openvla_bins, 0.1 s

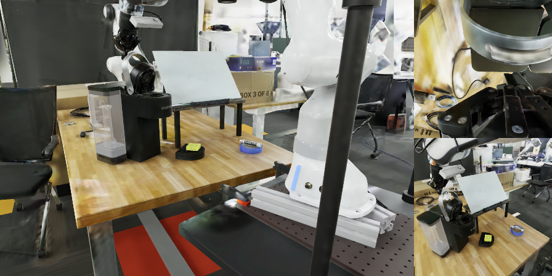R -332 -325 1129, -28 83 48, -55 27 -79, 0. Camera 457, 0 -95 -31

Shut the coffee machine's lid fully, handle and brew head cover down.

135 128 123 128 128 128 0
